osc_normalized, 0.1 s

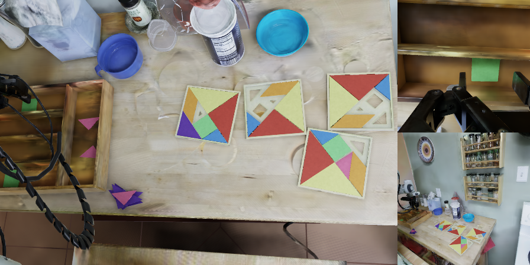R 467 461 65, -1 -2 -100, -11 99 -2, 60. Camera 144 -205 856, 28 24 -93, 7 -97 -23

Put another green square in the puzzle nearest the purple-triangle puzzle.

[-0.001, 0.000, -0.030, 0.001, 0.001, -0.009, -0.37]
